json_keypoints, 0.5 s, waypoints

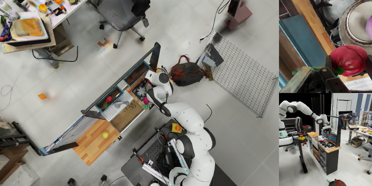R 707 -342 207, 27 1 -96, -87 42 -25, 51. Camera 509 -46 1499, 14 -12 -98, -66 -75 0
{"arm": {"points": [674.1, -342.8, 322.1, 738.0, -357.3, 215.4, 675.6, -327.2, 197.9]}}

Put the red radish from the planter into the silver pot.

{"arm": {"points": [664.4, -348.4, 302.6, 697.7, -352.1, 186.3, 666.7, -351.6, 181.6]}}
